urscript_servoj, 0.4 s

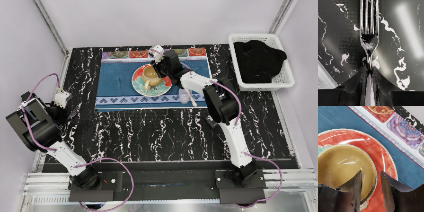R joints 31 133 97 9 -4 -14, 542 27 94, 73 52 -44, 64 -74 19, 26. L joints 40 105 60 -34 29 65, 289 480 23, 44 -26 -86, -47 -88 2, 9. Camera -196 4 982, 50 2 -87, -1 -100 -3
servoj([0.5418, 2.3168, 1.6959, 0.1550, -0.0680, -0.2356]) # right
rq_move(176) # right
servoj([0.7059, 1.8264, 1.0469, -0.6019, 0.5009, 1.1369]) # left
rq_move(229) # left

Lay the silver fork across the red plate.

servoj([0.4999, 2.0405, 1.5569, 0.0165, -0.0786, -0.2224]) # right
rq_move(177) # right
servoj([0.6467, 1.6954, 1.1445, -0.7838, 0.4875, 1.0643]) # left
rq_move(255) # left
